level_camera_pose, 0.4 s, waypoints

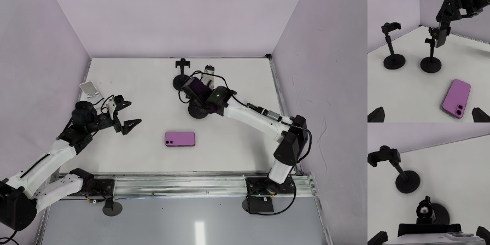R 76 700 506, 5 62 78, 98 12 -15, 95. L -213 713 407, 82 28 49, 51 -2 -86, 95. Camera 948, -1 89 45, 100 1 0
R519675377505562578598512485095 L447678352582528549551498414095

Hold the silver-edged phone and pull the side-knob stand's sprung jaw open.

R519666366503563578598512486095 L460676356574527561563504422095
